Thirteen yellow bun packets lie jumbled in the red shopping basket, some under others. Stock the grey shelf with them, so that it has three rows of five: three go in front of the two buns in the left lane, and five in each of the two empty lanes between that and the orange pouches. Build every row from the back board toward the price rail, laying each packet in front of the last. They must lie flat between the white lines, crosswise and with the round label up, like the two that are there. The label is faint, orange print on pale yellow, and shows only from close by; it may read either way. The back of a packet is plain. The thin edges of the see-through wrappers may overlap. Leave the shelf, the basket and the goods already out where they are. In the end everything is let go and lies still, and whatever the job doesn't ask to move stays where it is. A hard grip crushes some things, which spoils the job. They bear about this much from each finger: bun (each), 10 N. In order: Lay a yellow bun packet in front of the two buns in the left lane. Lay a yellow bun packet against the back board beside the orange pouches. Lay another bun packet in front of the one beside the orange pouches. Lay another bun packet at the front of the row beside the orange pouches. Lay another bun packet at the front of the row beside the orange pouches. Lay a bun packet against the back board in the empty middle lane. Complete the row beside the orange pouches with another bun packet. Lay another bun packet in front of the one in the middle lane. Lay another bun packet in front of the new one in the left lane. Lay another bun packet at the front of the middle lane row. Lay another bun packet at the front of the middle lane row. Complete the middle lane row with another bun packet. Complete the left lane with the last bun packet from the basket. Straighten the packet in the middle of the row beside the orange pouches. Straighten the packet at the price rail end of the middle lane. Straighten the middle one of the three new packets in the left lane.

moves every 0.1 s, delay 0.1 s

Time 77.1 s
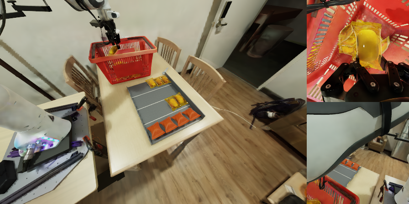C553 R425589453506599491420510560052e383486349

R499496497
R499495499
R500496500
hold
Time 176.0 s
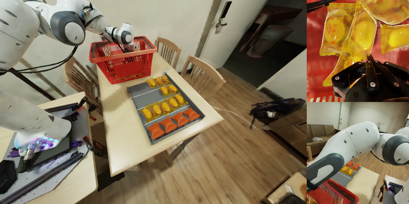C553 R439641458488597480410481460002e404530368

R512447512509513491498
R514452512513520487540
R514459510515524486540
R511469505514523487540
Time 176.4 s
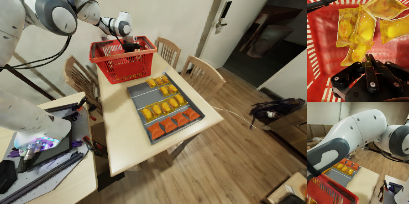C553 R443627464494599489406491468005e403521366

R509475502512521489540
R504486498508514493540
R501494495504508496537
R499499495502504498528
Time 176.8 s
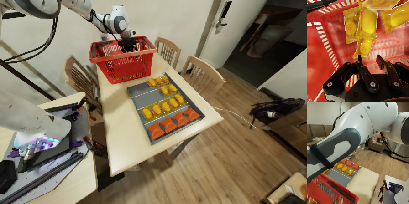C553 R447617467506600503401506489047e400509361

R499502497501502499519
R500502499501501499509
R500502500
hold
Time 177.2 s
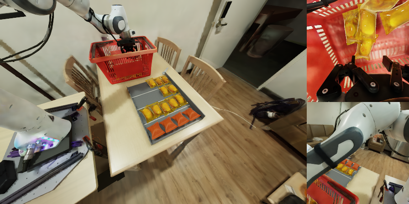C553 R448617466507600504401508491070e399507360

hold
hold
hold
hold
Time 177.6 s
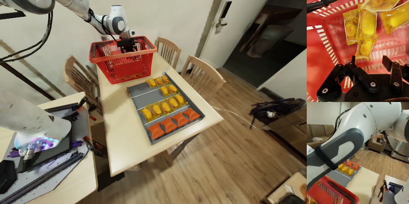C553 R448617466508600504401509491070e398506361

hold
hold
hold
R500504496498502498510
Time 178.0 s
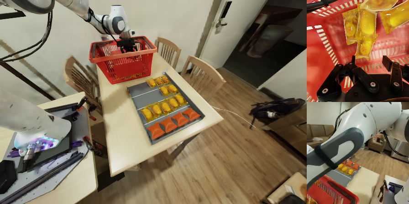C553 R447617466508600504401508492070e398506361

R500507493496504496510
R499513485492509491507
R499518480489513487500
R501526473486516482500
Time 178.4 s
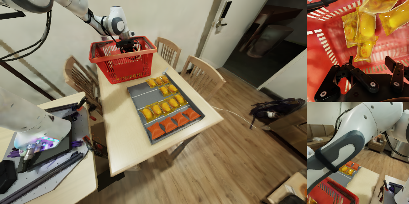C553 R447619464511599501401511497080e396507362

R502533470485518480500
R507536475488514483500
R511538482491510487500
R514534488494505492500
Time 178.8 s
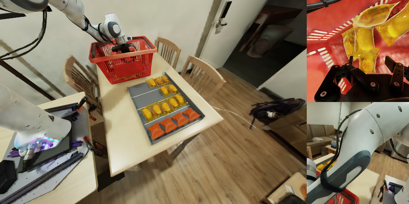C553 R446627456525596486404526510080e389508365

R516529493496503494500
R516525498498501496500
R514523502499500496500
R511518505500499497500
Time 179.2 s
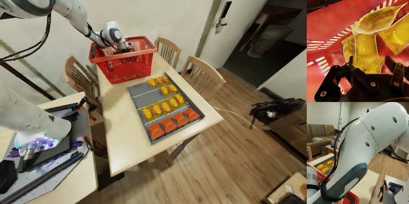C553 R448634451527594481405530513080e389512368

R509513506500499497500
R508509507500499497472
R507506507500499497472
R507505507500499497476
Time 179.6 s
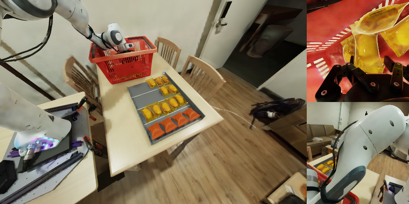C553 R449637451528594481406530513071e389513368

R507505507499499497486
R503498508500499498495
R499492509
R493474509
